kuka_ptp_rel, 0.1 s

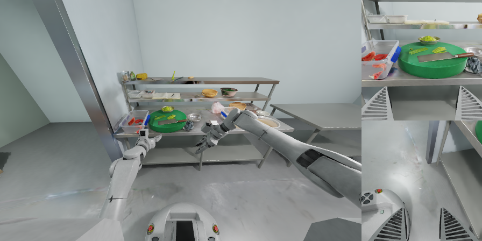R joints -31 -46 -41 -100 5 -44 69, 414 -93 131, 15 54 -83, 98 -21 4, 61. L joints 81 0 -1 -125 -1 45 1, 500 237 171, 93 2 -36, 2 -100 2, 119. Base. Camera -116 28 664, 87 -1 -50, 0 -100 1

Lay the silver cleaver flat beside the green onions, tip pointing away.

R: PTP_REL {A1 3.58, A2 0.61, A3 -2.83, A4 2.14, A5 -0.43, A6 2.67, A7 3.14}
R: GRIP(62.0)
L: PTP_REL {A1 0.57, A2 -0.01, A3 0.02, A4 -1.00, A5 0.00, A6 -0.45, A7 0.00}
